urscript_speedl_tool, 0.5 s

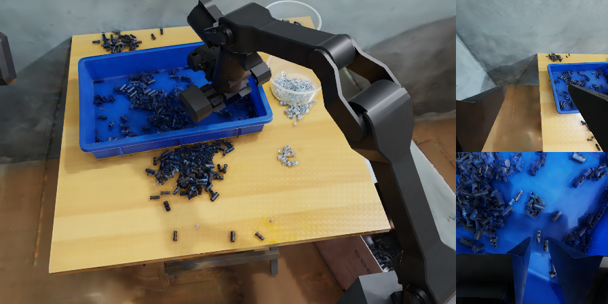R -9 661 567, -15 97 18, 79 0 61, 23. L -361 401 420, -11 62 78, 99 0 14, 85. Camera 696, 1 83 56, 100 -1 0

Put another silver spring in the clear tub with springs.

speedl(in_tool([-0.083, -0.037, -0.144, 0.02, -0.11, -0.74]), a=5) # right
rq_move(198) # right
speedl(in_tool([0.000, 0.000, 0.000, 0.00, 0.00, 0.00]), a=5) # left
rq_move(3) # left
